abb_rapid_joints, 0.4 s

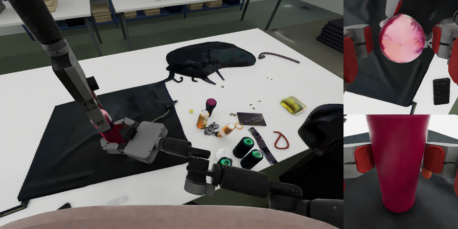R joints -79 113 -165 62 -20 -20 -154, 417 269 108, 37 86 -35, 92 -39 0, 48. L joints -42 86 33 -58 -140 92 18, 414 266 226, 0 0 -100, -88 -48 0, 96. Torso joints 18. Base. Camera 80 -2 677, 61 0 -79, 0 -100 0
T_ROB_R: MoveAbsJ [-78.7,113.5,-165.2,62.1,-20.5,-20.2,-154.3], vmax, fine, tool0;
T_ROB_R: g_MoveTo 47.5;
T_ROB_L: MoveAbsJ [-41.8,85.7,33.3,-57.7,-139.6,92.4,17.9], vmax, fine, tool0;
T_ROB_L: g_MoveTo 95.5;
Set_torso [17.7];
Set_base [0.0,0.0,0.0];

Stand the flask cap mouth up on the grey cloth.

T_ROB_R: MoveAbsJ [-78.8,113.4,-165.4,62.1,-20.5,-20.2,-154.1], vmax, fine, tool0;
T_ROB_R: g_MoveTo 20.4;
T_ROB_L: MoveAbsJ [-44.6,68.3,30.6,-77.6,-137.0,81.1,21.3], vmax, fine, tool0;
T_ROB_L: g_MoveTo 100.0;
Set_base [0.0,0.1,0.0];
